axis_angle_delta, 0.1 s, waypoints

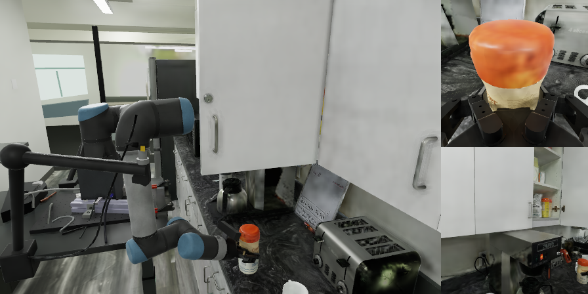R 596 -309 116, 77 45 -45, 50 -86 0, 73. Camera 396 -1138 756, 11 96 -28, 99 -11 0

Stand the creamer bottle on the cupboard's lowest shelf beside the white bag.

position: 2.5 5.3 8.9; rotation: -0.98 0.08 -0.16 0.7; gripper: 3.3
